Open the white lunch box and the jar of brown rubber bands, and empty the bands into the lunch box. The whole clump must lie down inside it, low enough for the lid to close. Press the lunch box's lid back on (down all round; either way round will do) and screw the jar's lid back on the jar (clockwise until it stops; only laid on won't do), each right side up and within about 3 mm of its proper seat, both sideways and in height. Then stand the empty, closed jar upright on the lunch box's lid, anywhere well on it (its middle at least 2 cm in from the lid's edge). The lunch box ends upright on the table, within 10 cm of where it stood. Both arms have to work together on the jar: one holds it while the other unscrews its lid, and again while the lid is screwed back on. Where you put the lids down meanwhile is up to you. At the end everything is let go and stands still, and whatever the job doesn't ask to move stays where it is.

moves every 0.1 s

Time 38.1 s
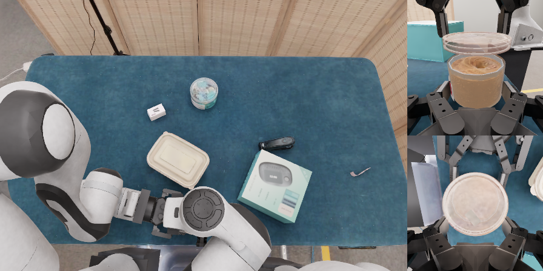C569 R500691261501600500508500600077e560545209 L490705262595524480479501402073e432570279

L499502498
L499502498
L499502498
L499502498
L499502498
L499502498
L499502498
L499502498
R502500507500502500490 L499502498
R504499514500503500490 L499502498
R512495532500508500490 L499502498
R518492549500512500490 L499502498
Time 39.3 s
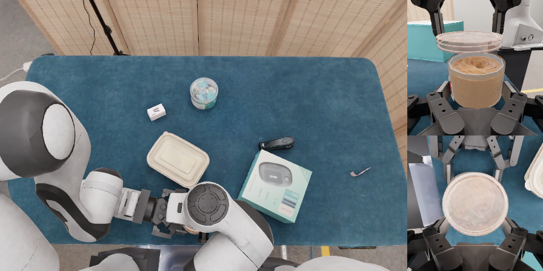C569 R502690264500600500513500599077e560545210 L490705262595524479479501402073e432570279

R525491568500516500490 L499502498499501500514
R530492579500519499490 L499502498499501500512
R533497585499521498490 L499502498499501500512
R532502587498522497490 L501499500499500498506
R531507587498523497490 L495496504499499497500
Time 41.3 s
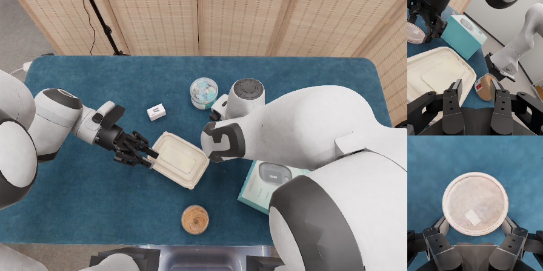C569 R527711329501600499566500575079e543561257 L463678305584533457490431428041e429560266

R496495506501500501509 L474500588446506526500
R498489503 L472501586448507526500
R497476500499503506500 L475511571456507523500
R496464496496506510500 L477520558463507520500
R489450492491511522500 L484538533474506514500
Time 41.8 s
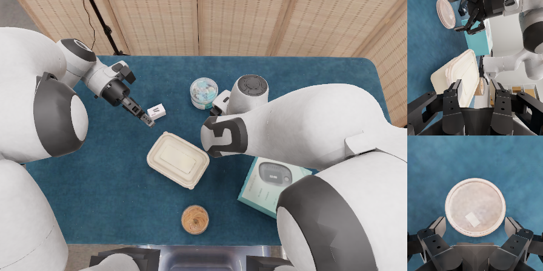C569 R525707331494600499569505572085e545560256 L460680332574528438513405472041e430581288

R485441488486515531500 L490549513482505509500
R481440487481518539460 L492544501489504504500
R480443487478518542460 L493533495492504502500
R479456488475517544460 L491516498495503501500
R479467489473516544460 L489503502497502501500
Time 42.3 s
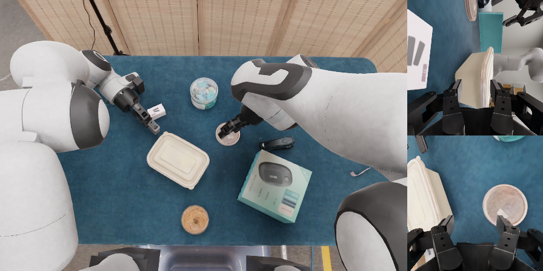C569 R518689327446583484570555547058e557556252 L461696333570524433517403482041e431596296

R480481490471513544463 L489495504
R480492493470511543472 L488492503
R481503495474507537482 L489492502
R482511497477505530491 L489493501
R483515498485502520500 L489493500
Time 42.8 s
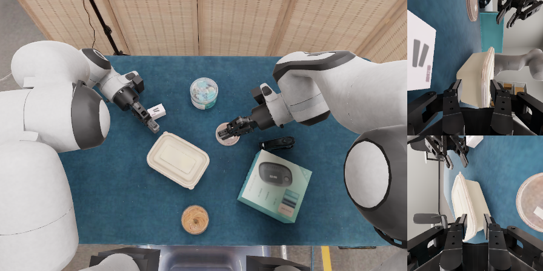C569 R514687324413543475540590515025e566565265 L460695334570525433517403482041e431596296

R483514499491500512500 L491494499
R486506500496498507500 L494497499
R490498499498498504500 L498500499
R494492499498498503500
R497491499498498503500 L502502500
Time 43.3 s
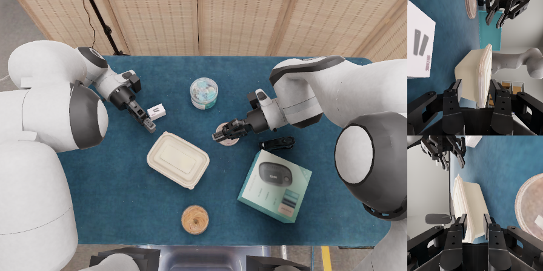C569 R510692324411536474535593511025e568571271 L458694333569524432517403483041e430597296

R498491498498498502500 L502501500
R498492497498498502500
R499494496 L502499500
R500497497 L502499500
R501498497 L502499500
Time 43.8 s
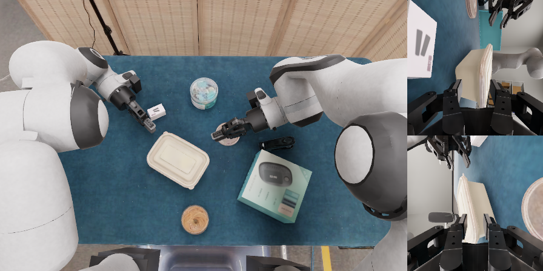C569 R509690324410534472532594511025e568571271 L458694334569524432517403483041e430597296

R502499498
R502500499
R502500499
R502500499
R502500499
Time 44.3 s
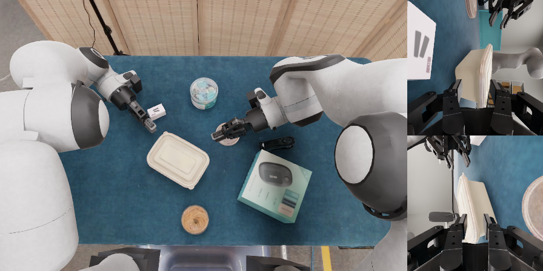C569 R509690324410534472533594510025e568571271 L458694333569524432517403483041e431597296

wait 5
L503500496
L506500493
L512501485
L517502479
L520503477
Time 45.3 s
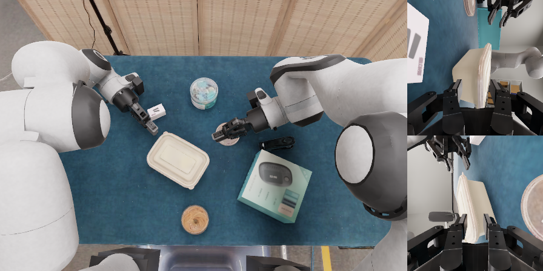C569 R510690323410534472533594510025e568571271 L460694331569522431517403485041e432596296

L520503478502498501500
L518502481503498500500
L515501484503497500500
L510501489504497500500
L506502493504497500500
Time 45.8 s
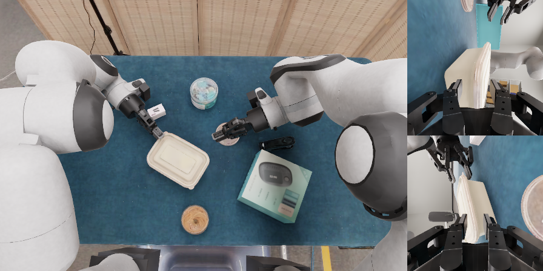C569 R510690324410534472533594510025e568571271 L465694325568522430517403486041e434592294

L504502496504497500500
L503503497503497500500
L503503498503498500460
L503504498503498500460
L502503498502498500462
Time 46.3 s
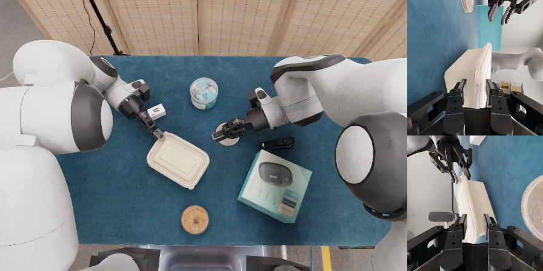C569 R510690324410534472533594510025e568571271 L466695325569524432518403484025e435591293

L502501498502499500471
L501501499501499500479
L500501500501500500481
L500501500500500500481
L500501500500500500481
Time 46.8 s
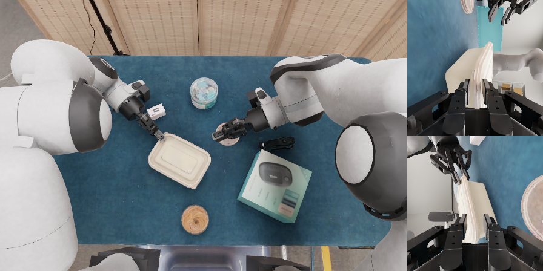C569 R510690323410534472533594510025e568571271 L466695324570525433518403483018e435589293

hold
hold
hold
hold
L499500501
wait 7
L496499500500497500490
L493498499500494500490
L487498496500487500490
L482498493500481500490
L478498490500476500490
L476498486500473500490
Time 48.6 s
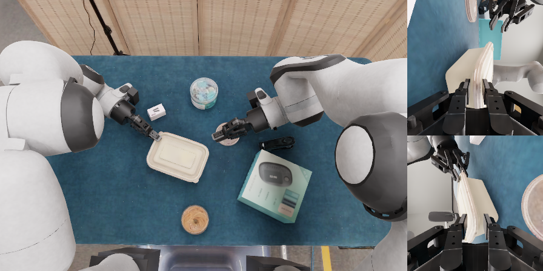C569 R510690323410534472533594510025e568571271 L461695325581524447520403487018e432586291

L477498484500471500490
L479498482500471500490
R494501499 L483498481500471501490
R487503498500501500500 L485498480500472501490
R481504497 L488498480500473501490
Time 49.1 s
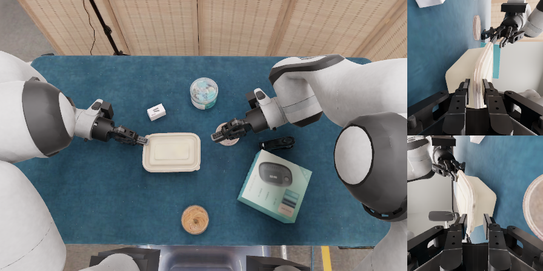C569 R509690322411534471533594510025e567571271 L453695321595523479523403495018e425578285

R477505498500503500500 L490498480500474501490
R482505500501504500500 L494499482500479501490
R488504503501504500500 L497500484500483501490
R494504504502503499500 L500500488500489501490
R497503506502503499500 L502500492500494501490
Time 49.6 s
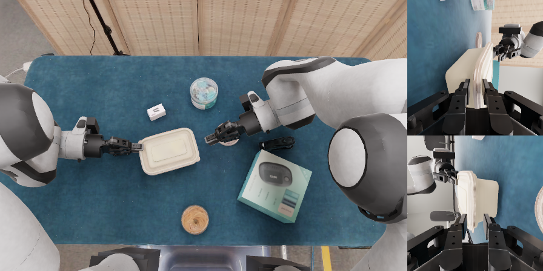C569 R504691321410533471532594509025e565571271 L449695316597524502524403500018e423572279

R497503506502503499500 L503500495
R497503505502503499500 L503500497
R497502504 L503500498
R498501502 L503500498
L503500498
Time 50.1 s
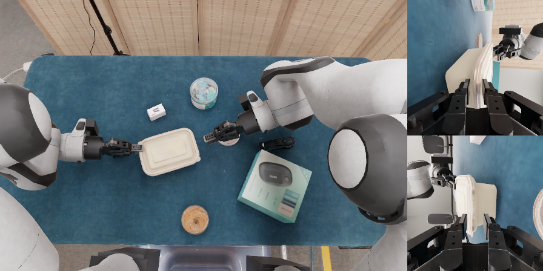C569 R503691322410535473533594510025e565571271 L449695316597524504524403501018e422571278

L503500499
L503500499
hold
hold
hold
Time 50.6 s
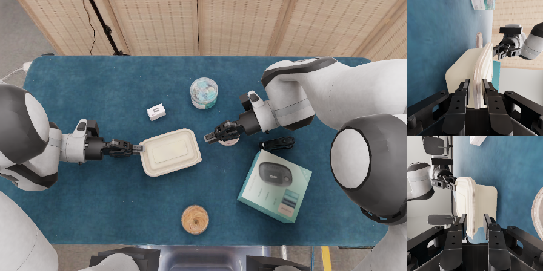C569 R504691322410535474533594510025e566571271 L450695315597524504524403501018e422570278

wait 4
R495501498
R490501497
R482503494499499501500
R476504493
R477505493
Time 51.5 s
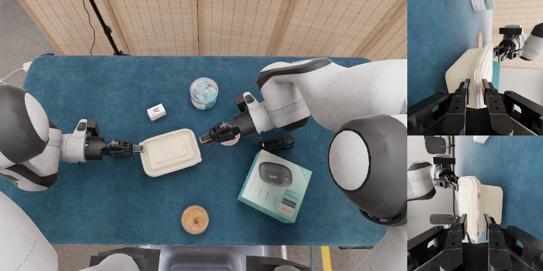C569 R499691321410533473532594509025e565571271 L450695315597524504524403501018e422570278

R480506494
R485505496
R489505498
R493504500
R495503500
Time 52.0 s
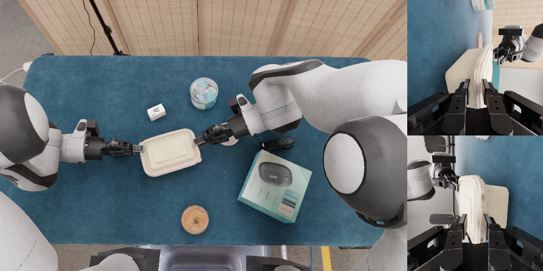C569 R495691319410533473532594509025e563570271 L450695315597524504524403501018e422570278

R495500500
R494496500
R494491499
R493486499
R492482498
R491478498
R490477497
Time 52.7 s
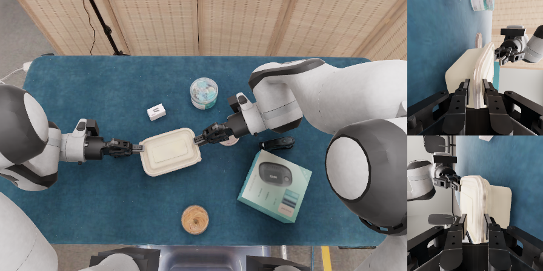C569 R495689320410534473533594511025e563569269 L450694316597524504524403500018e422570278

R489476497
R489479497 L500502499
R489483497 L500502499
R490486497 L500502499
R490488497 L500502499
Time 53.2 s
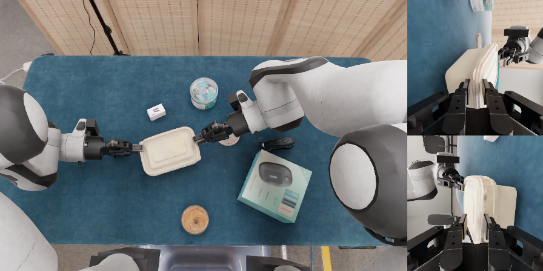C569 R494686319410535474533594511025e562566267 L450694316597524504524403500018e422570278

R490489497 L500502499
R490490497 L500502499
R491491497 L501502499
R493493497 L502502499
R495495498 L503502499
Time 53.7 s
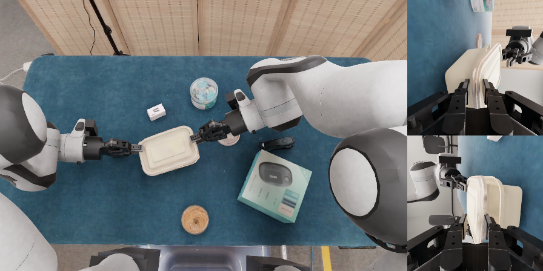C569 R492684319410535473534594510025e562565266 L449694316597524505524403501019e422570278

R498497498 L503502499
R499499499 L504502499
L504502499
L504502500
L504502500
R496501498 L504502500
R493502497 L504502500
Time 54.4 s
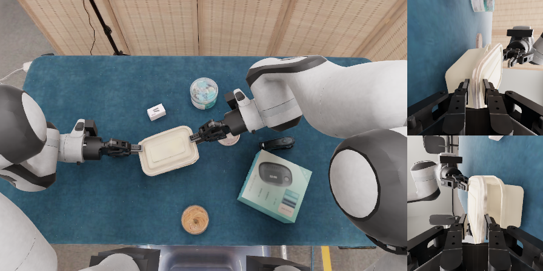C569 R492683319410535473533594509025e561565265 L449694315597524505524403501019e421570278

R490504496 L504502500
R487505496 L505502500
R488505496 L506501500
R490505497 L507501501
R491505497 L508501501
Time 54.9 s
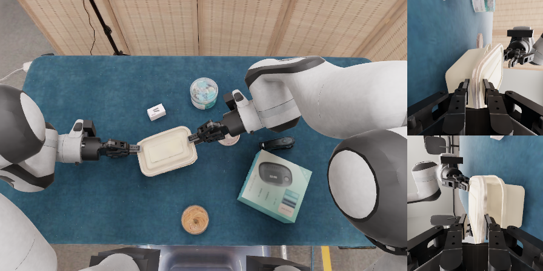C569 R491683318410534474533594509025e561565265 L448695315597525505525403501019e421570277

R492505497 L509501501
R492506498500498502475 L509501501
R496507500500499503475 L509501501
R499508502499499505479 L509501501
R500507503499499506488 L509501501
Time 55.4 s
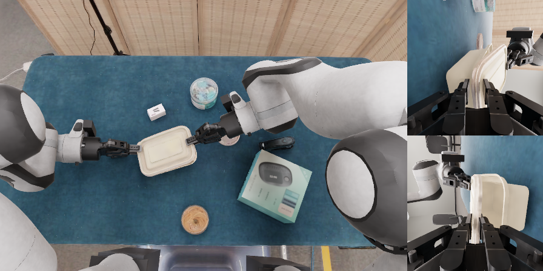C569 R489683317409532473531595507010e561566266 L448695315597525505525403501020e421570278

R501507503499499507491 L509501501
R501508504500498508491 L509500501
R501508504501498506491 L509500501
R501509504501498505492 L509500501
R500508504501498504492 L509500501500501500519
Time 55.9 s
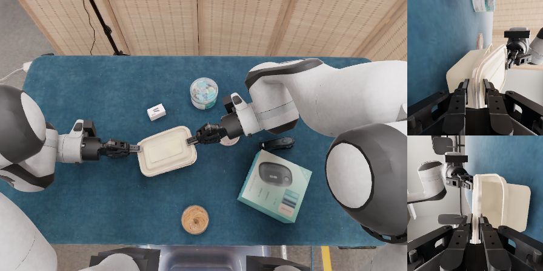C569 R489683317408527472527596505008e562567268 L448695315597525505525403501020e421570278

R500507504502498503492 L509500501500501500519
R500507504502498503492 L509500501500501500519
R501507504502499502492 L508500501500501500512
R506509506 L497500501
R509508507 L484499502
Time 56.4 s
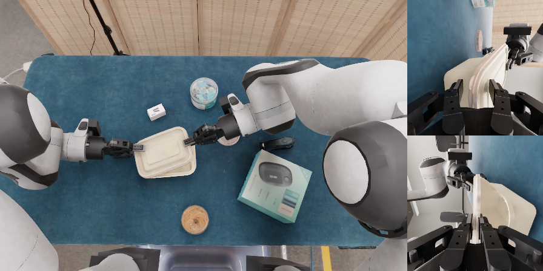C569 R486684316408524471524597506008e562569269 L451695315597525502525403500039e422570278

R509507507 L470497500
R509505506 L457495499
R508501504500501501492 L450486491
R506498501499500503492 L449477485
R503492498497499508492 L462473475508502497540
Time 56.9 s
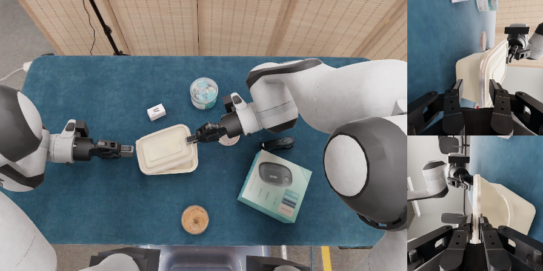C569 R488684319407522472521597507008e563571271 L440695313596527502527404500040e419570277

R500487497495499512492 L475472468516506498540
R498486496495499512492 L493476461529511498540
R497487497495499511492 L507480454538514498534
R496488497497500508492 L517484450544516497526
R495487497498500505492 L520488448547517497518
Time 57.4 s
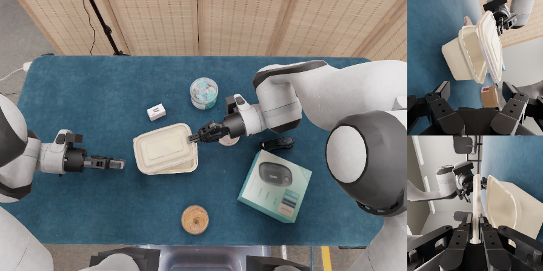C569 R489681318405510471510599503008e566574274 L440692301597525496522410462080e418567273

R501488499499500503492 L522491449549517497509
R506489501 L523493450550517497500
R523490507 L523493451550517496500
R538490510 L522493451550517496500
R558491515499499500492 L523494451550517494500
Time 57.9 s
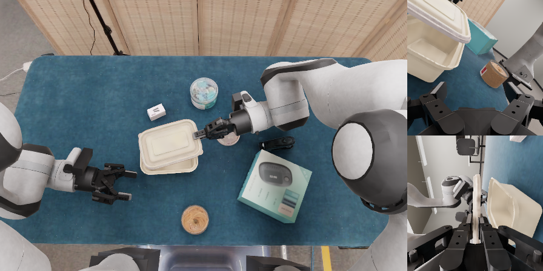C569 R496680321405509472508600504008e569575274 L449693284596525487502447415085e419564270

R571492519 L524495451550517493500
R578493522498499499492 L530502454546516493500
R579493524497498498492 L534508457541514493500
R577494524497498498492 L538516467529509495500
R574494525497497498492 L541522477519504496500
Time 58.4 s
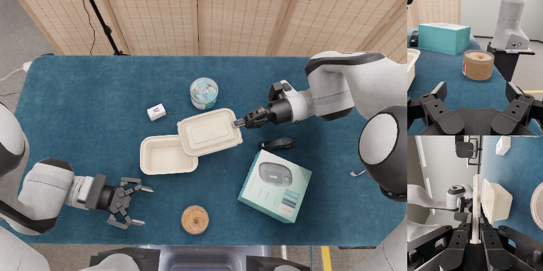C569 R527678330404511473510599506008e580578274 L462697269595525480481493402085e421564270

R566495523497497499492 L534522486511500498500
R558495521497497499492 L526520491506499498500
R541496516496497499492 L514513495504499499500
R527497511496497499492 L505507499503498499500
R512497506496497499492 L499503502503498499500
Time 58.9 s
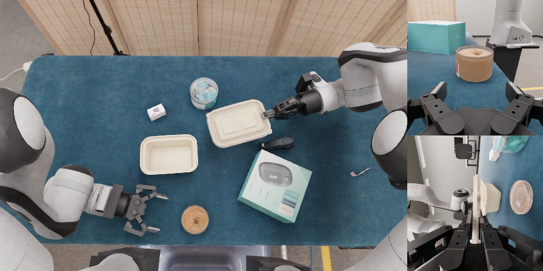C569 R548677337404512474511599506008e588584275 L470703265595524480480498402085e423568276

R502496502497496499492 L497501504503498499500
R497495499497497499492 L497500504503498499500
R496495498497497499492 L497500504503498499500
R496494498497497499492 L497500503502498499500
R496494498497497499492 L497500502
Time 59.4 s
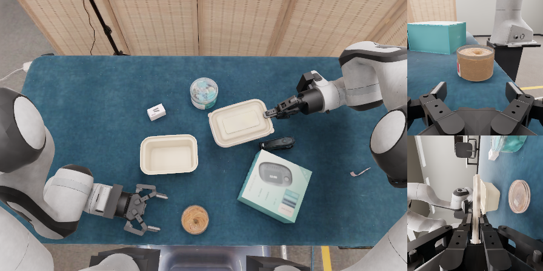C569 R549678337405511472510599505008e589585276 L470703266595524481480500402085e423568276

R496495499497498499492 L497499501
R496496499 L498499501
R498498499
R499498499
hold
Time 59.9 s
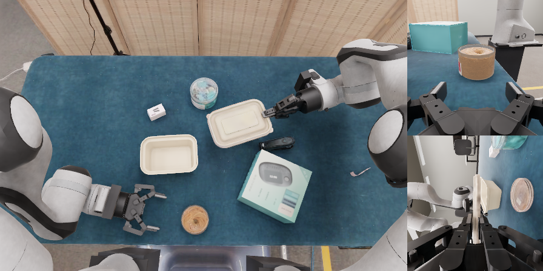C569 R547677337405512470511599503008e588585276 L470703266595524482481500402085e422568276

hold
hold
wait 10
L505501499
L510502498500503501500
L524505497500506501500
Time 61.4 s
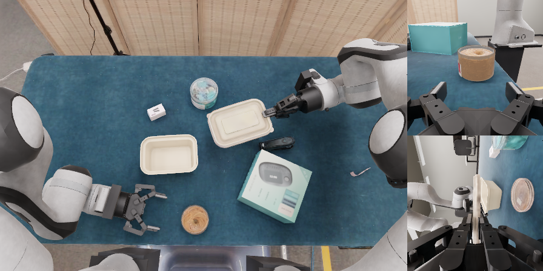C569 R548676337405512470511599503008e588585276 L470703266595524481480500402085e423568276

L537508496500508501500
L545510495500508501500
L546512493500508502500
L540512491500506502500
L534511491500504503500
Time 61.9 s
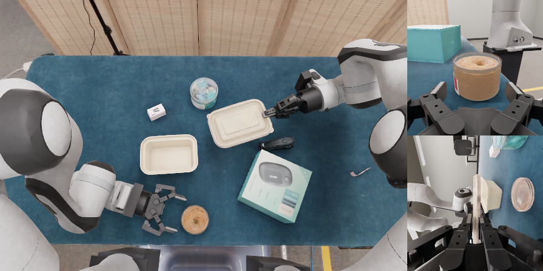C569 R548676337405511471511599503008e588585276 L485703264594521473472501404085e431570279

L526510492500502503500
L521509493501501503500
L517508493501500503500
L515507493501500503500
L510507494501500503500
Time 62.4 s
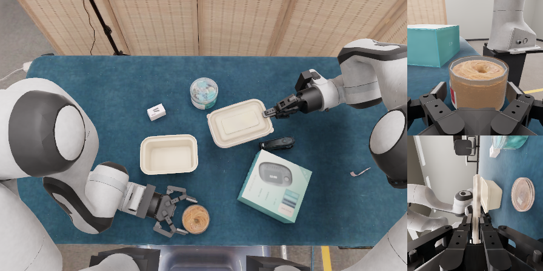C569 R548676337405511471511599503008e588585276 L493704263594521472471500404085e434571280

L506506494501500504500
L503506495502500504500
L502506495502500504500
L501505495502500503460
L501504495501500503460
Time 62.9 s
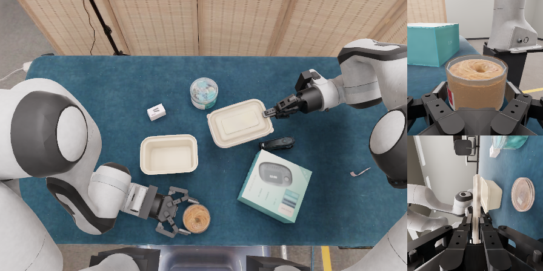C569 R548676337405511471511599503008e588585276 L494705262594522472471500404080e435571280

L501503496501500503460
L500503497501500503460
L498503498501500502460
L497503499501500502460
L497503499
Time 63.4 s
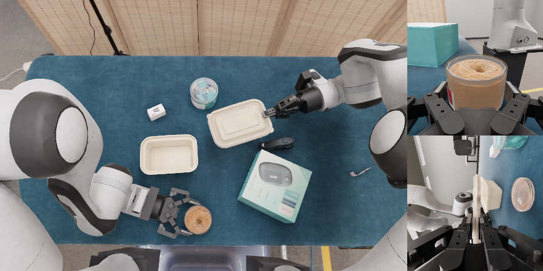C569 R548676337405511471511599503008e588585276 L495705262593522472472500404078e435571280

L497503499
L497503499
L497503499
L497503499
L497503499
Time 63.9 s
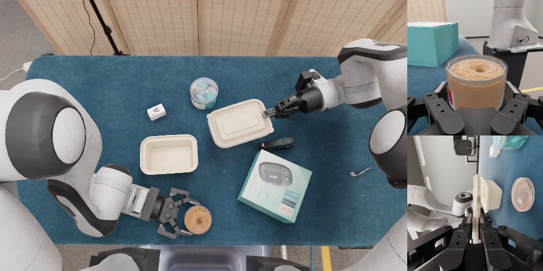C569 R548676337405512471511599503008e588585276 L495705261593523473472500404078e435570279

L497503500
L497503500
L498503500
L498503500
L498503500
L498497503
L498491506
L498475515
L498459524
L499446533491497506490
L498437536483494511490
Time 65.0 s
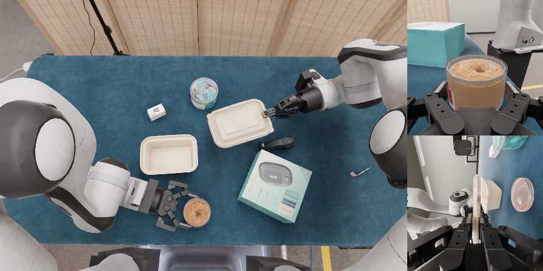C569 R548676337405512471511599503008e588585276 L494700268592528474474497403078e435563271

L498438535471488520490
L497442532463483528490
L498451527457477532490e511457392
L499457524454472535490e510467396
L499461522453466535490e508476402
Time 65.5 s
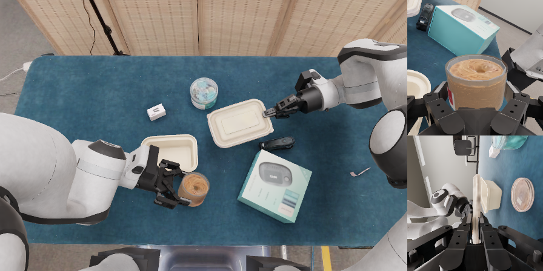C569 R548676337405512471511599503008e588585276 L491687282585550481506456410078e438548244

L499465522452461536490e506484410
L499467523451454534490e506490419
L499469524451449534490e506494429
L499472524451443532490e506497439
L500474525451437531490e507499449
